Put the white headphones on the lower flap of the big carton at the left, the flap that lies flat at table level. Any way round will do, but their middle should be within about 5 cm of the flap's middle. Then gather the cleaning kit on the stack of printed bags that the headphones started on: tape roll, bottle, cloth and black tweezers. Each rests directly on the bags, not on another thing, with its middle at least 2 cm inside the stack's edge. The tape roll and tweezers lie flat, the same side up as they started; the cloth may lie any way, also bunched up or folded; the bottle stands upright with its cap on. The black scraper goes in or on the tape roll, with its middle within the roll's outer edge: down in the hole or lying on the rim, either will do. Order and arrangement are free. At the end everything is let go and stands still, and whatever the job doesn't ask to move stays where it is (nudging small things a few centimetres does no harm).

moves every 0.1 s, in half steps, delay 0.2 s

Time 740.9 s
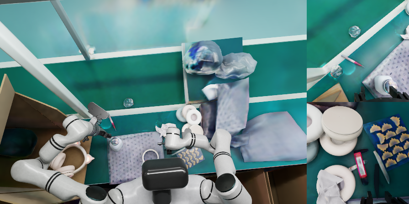C570 R519809292500600500505500400034e569739285 L436770306510598515582500443060e391699258

hold
hold
hold
R502506498500500500489
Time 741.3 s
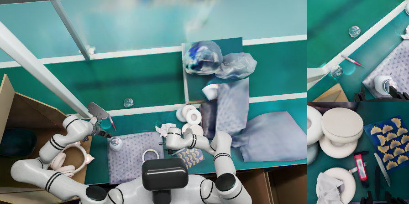C570 R520809291500600500504500400034e569740283 L436770306510598515582500443060e391699258

R503510494500502500489
R503512494500502500492
R503512494
R505512495
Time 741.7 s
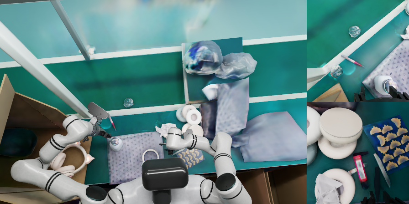C570 R520810291500600500503500400024e570741282 L436770306510598515582500443060e391699258

R505512495
R503512496e499514484
R502514498e499514484
R501512496
